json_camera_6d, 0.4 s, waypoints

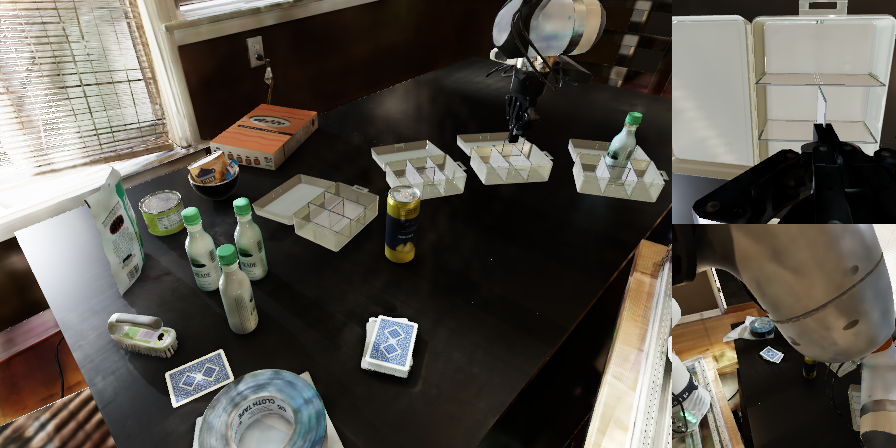R 421 -206 993, 2 77 64, 6 64 -77, 1. Camera 546, -3 -80 -60
{"arm": {"position": [0.421, -0.206, 0.993], "rotation": [0.998, -0.053, 0.032, 0.058, 0.641, -0.765], "gripper": 0.001}}

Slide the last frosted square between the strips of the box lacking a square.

{"arm": {"position": [0.421, -0.204, 0.991], "rotation": [0.998, -0.053, 0.032, 0.058, 0.638, -0.768], "gripper": 0.000}}
